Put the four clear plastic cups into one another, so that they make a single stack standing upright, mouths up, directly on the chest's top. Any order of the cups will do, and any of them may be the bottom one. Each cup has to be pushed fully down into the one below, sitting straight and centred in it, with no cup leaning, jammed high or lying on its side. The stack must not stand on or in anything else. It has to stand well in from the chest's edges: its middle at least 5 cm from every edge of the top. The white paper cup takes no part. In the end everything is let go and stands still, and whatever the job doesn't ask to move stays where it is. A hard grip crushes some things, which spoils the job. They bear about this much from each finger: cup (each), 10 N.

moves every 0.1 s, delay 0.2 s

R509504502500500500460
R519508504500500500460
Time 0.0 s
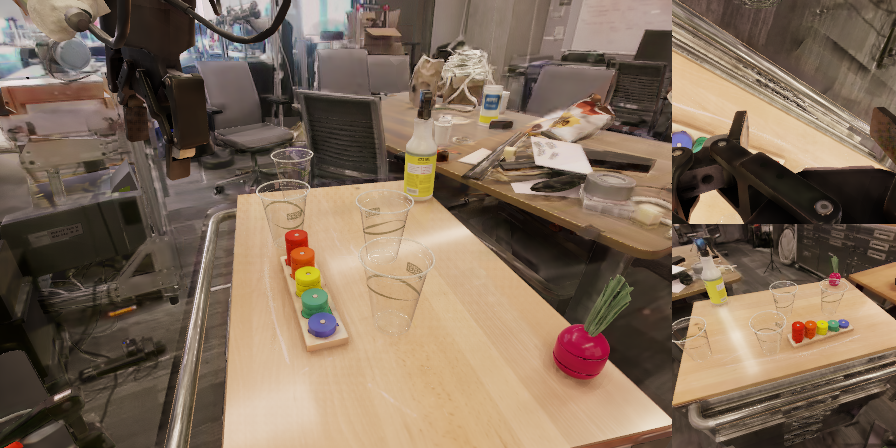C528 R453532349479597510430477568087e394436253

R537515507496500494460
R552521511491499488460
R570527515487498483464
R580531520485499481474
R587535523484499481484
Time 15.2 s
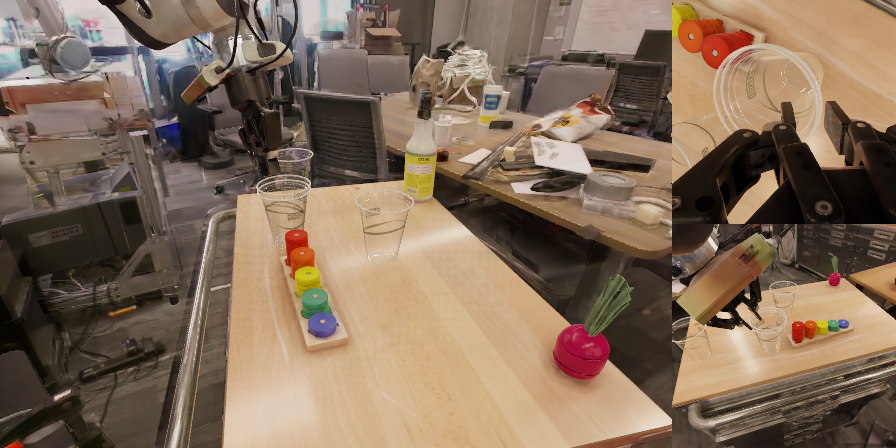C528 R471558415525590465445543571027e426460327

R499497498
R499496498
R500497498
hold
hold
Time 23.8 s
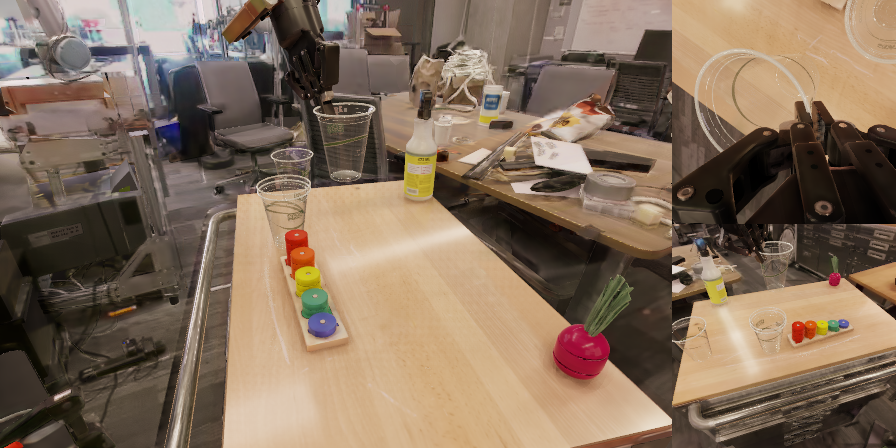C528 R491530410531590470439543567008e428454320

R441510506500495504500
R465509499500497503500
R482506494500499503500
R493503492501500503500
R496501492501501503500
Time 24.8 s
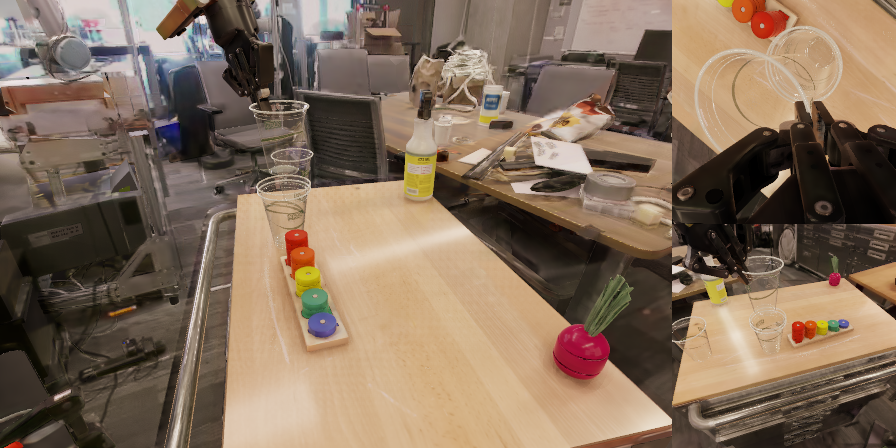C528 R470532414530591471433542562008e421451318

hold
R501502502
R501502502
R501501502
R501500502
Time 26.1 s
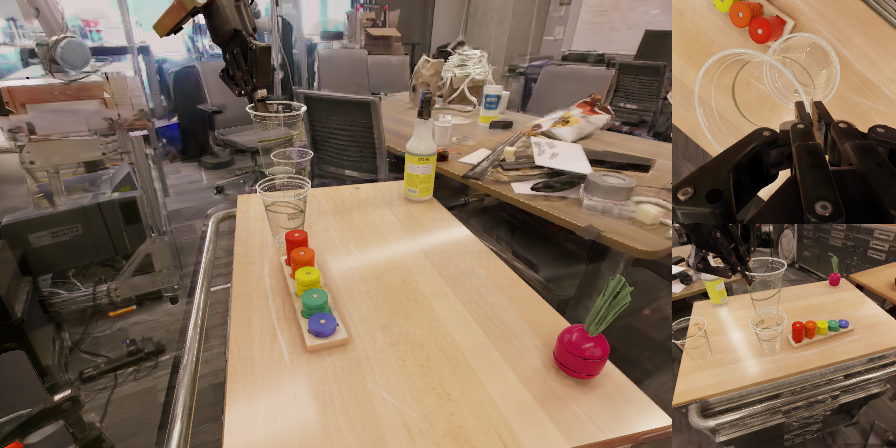C528 R470532413529592473432540562008e421450317

R504548500498501496500
R504550500498501496500
R504543500499501495500
R504536500499501495500
R504525500499501495500
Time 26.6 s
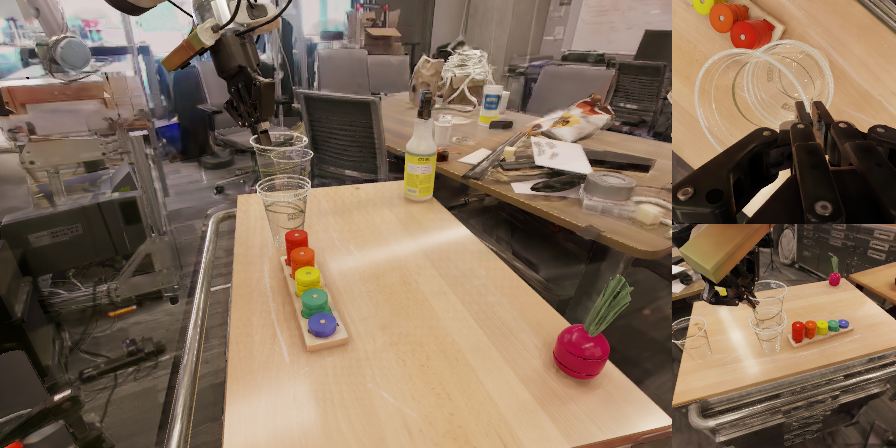C528 R470548413528591471432540561008e422453320

R504517500500501495500
R504510501500500495500
R504507500500500495500
R503504501499500495519
R503502501499501495519
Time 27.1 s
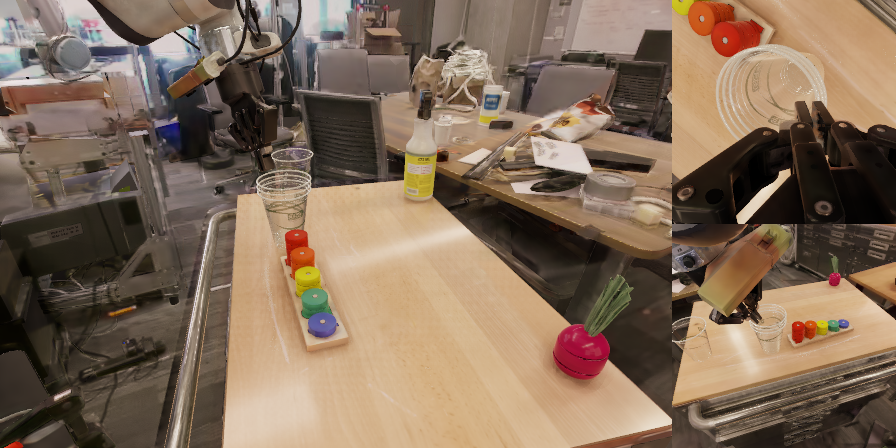C528 R470555413528591471432540561008e423454322

R503502501499501495517
R503502501499501495507
R503502501499501495500
R503502501499501495500
R503502501499500495500
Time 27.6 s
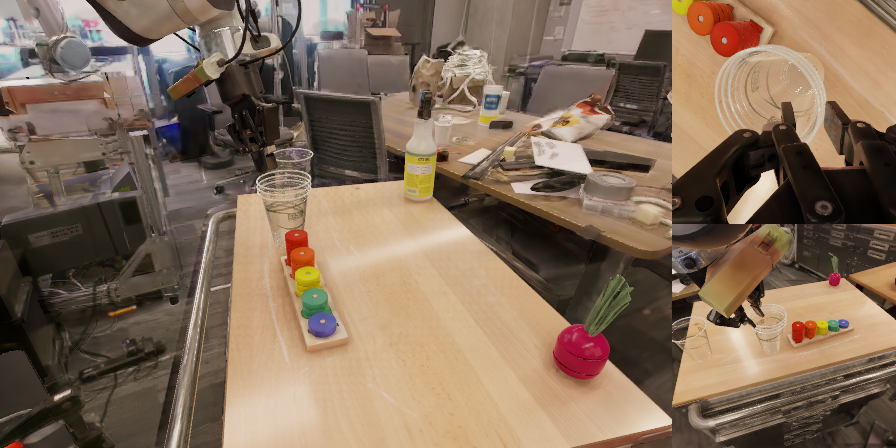C528 R470555413528591471432540561027e423455322

R501502501499500496500
hold
hold
R502499500
R502498500
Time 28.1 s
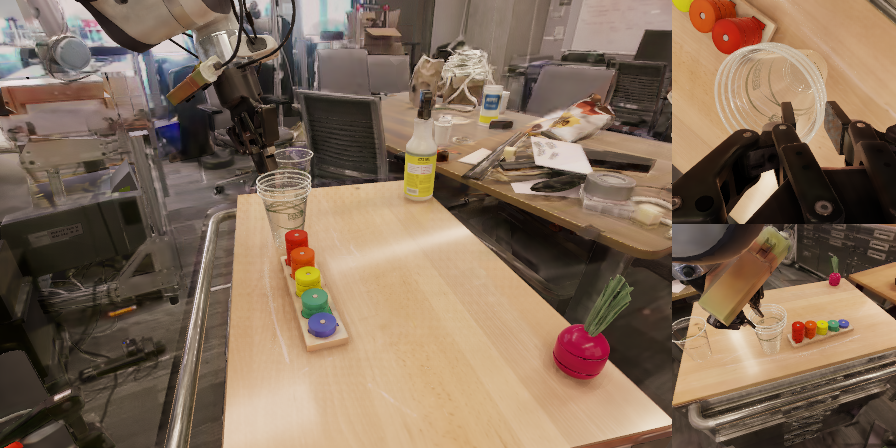C528 R470556413532590470434544561027e423455322

R501498500
hold
hold
hold
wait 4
R498491501
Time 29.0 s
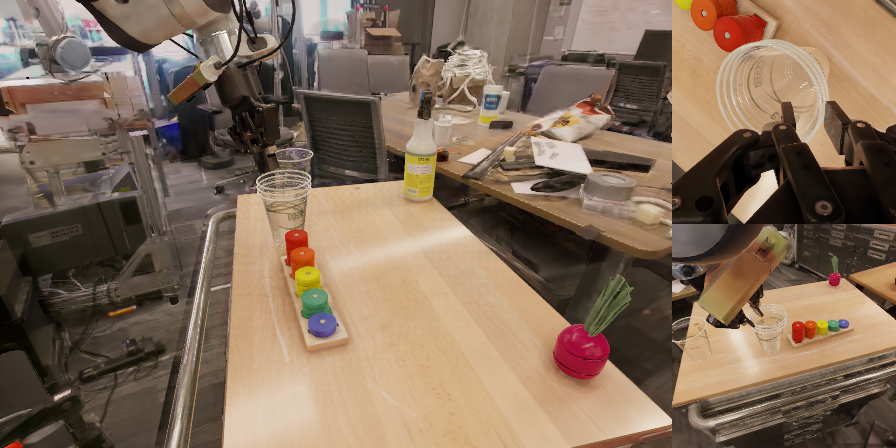C528 R470556414532590470434544561027e422455323

R497481504
R496477513500494501500
R494478520501489502500
R493487529501479503500
R494496534500471504500
R495505542500465504500
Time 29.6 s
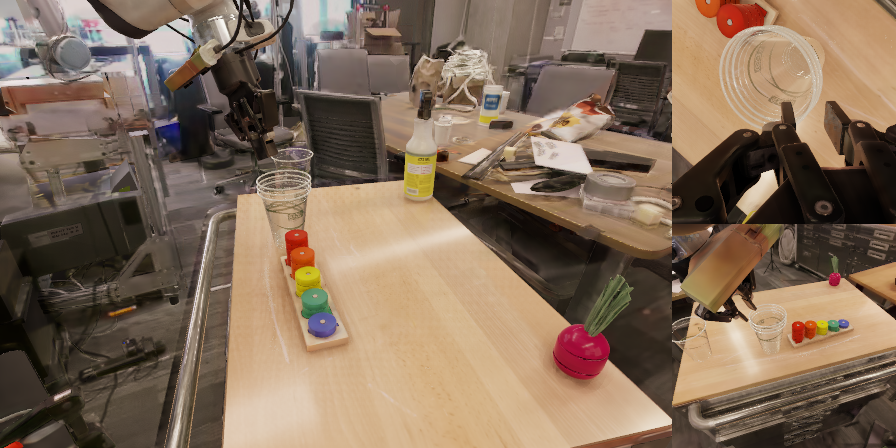C528 R469549418534590474429543555027e422455323

R496511549501462505500
R497515554501461505500
R497516557502460505500
R498515558502460505500
R499514558502460505500
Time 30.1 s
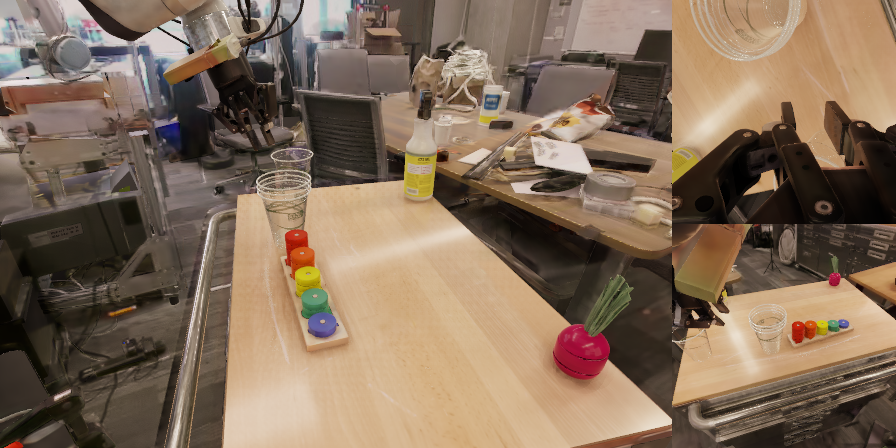C528 R466550434538592490410539517027e422458326

R499513554502463505500
R499512551502466505500
R501508537502477504500
R502505525502486502500
R502502516503493502500
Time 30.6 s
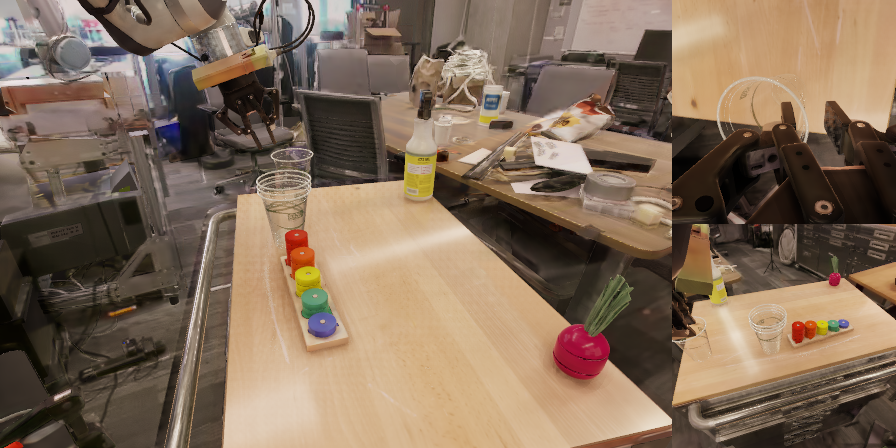C528 R464555450534594505409534477027e425464331

R501501512503496501500
R501500510503497501500
R501501508503497501500
R502501506502498501500
R502502504
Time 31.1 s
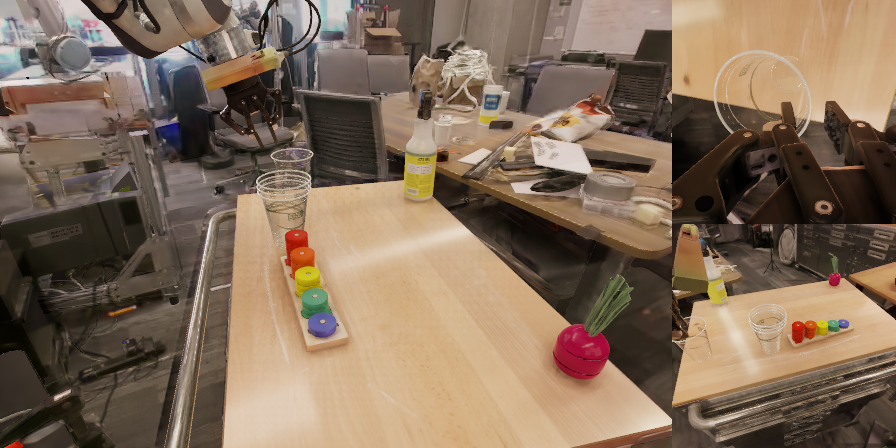C528 R464555454532594508410533472027e427467332

R501501502
hold
hold
hold
hold
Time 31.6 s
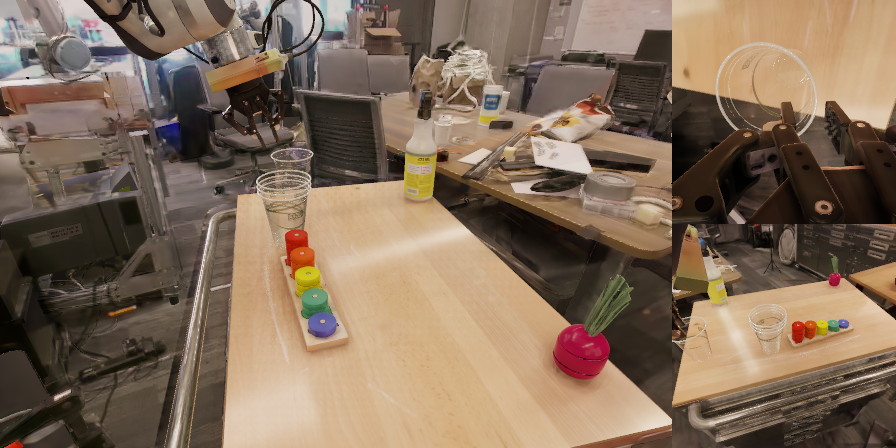C528 R465555455532594510410533472027e428468333

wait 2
R500506499
R499511500
R501522501
R502531501
R503532501
R504529501
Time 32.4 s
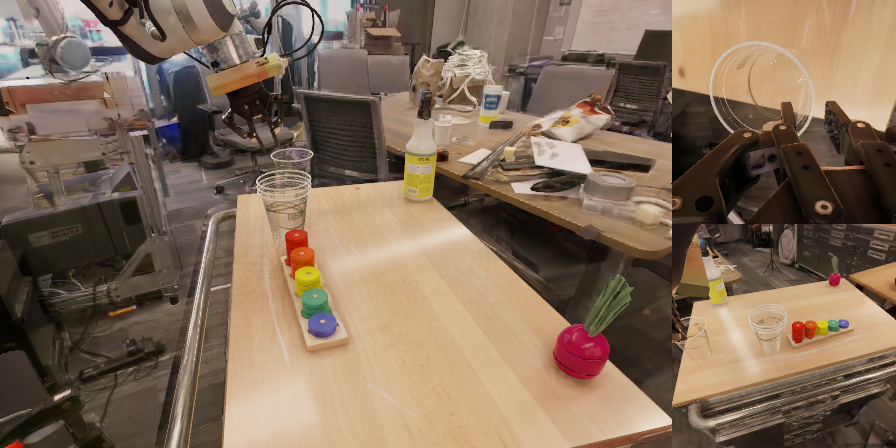C528 R465560455531595510410533471027e428469334

R504518500501502499480
R503508500501502499480
R502501499501502499483
R501499499501502499494
R503498499502502496500
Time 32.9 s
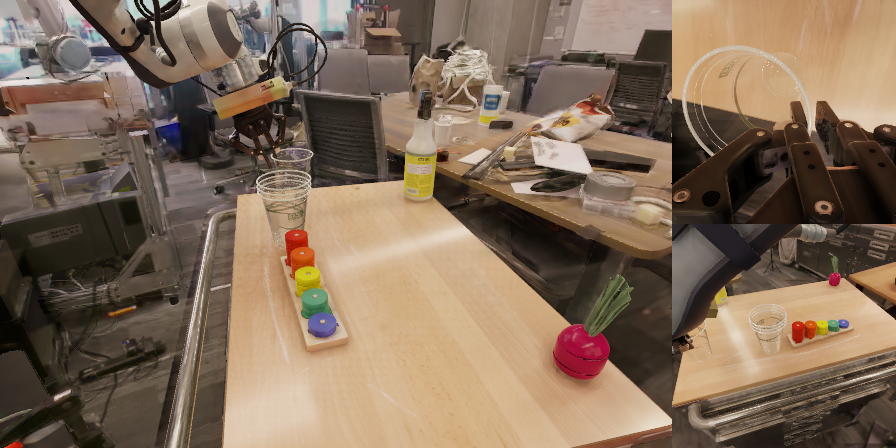C528 R465567456531595510410532470007e429472336

R504498499503502493500
R504499499503502489500
R503500497504502488500
R501500495503502491500
R500499492501502495500
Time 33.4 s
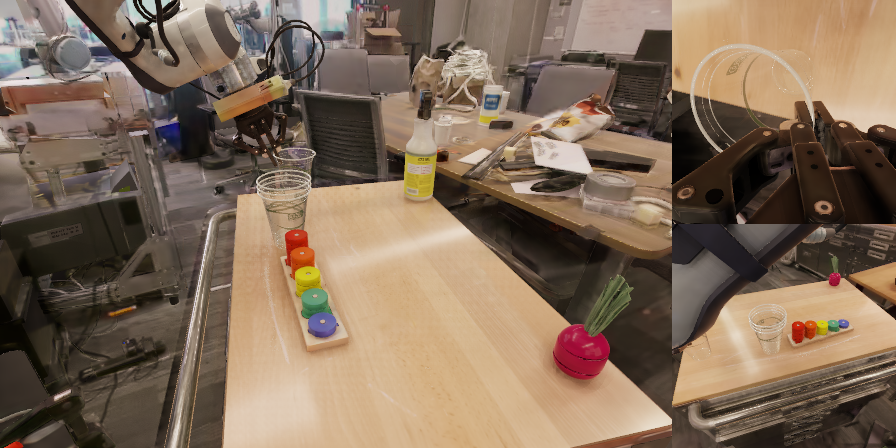C528 R467567458539591513413541472008e428472336

R500497491500502497500
R501496491
R501496491
R500496491
R499496492
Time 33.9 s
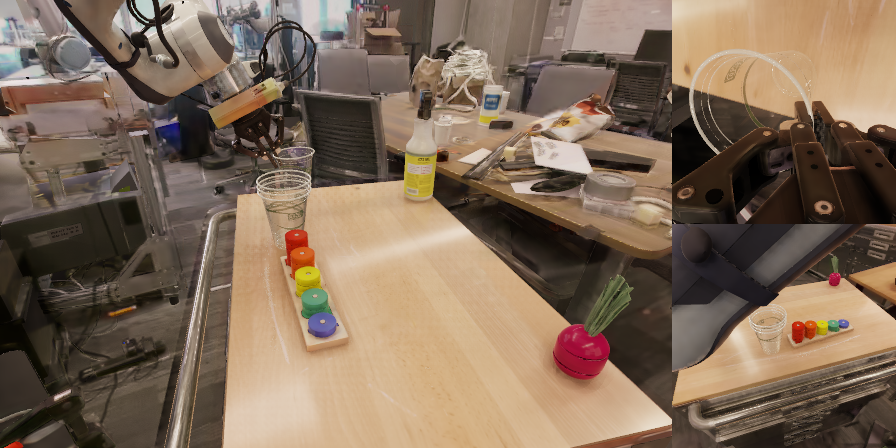C528 R468568458542590513415545473008e426472336

R499497494
R499498496
R499500498
hold
hold
